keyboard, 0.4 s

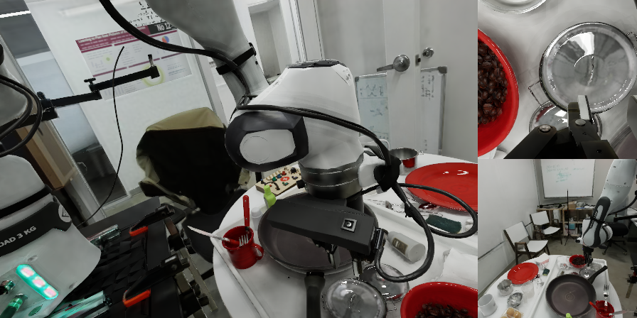R 92 362 317, 1 100 0, -75 0 66, 29. Camera 498, -10 35 93, 96 28 0

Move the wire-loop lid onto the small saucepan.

> f35 s1 e3
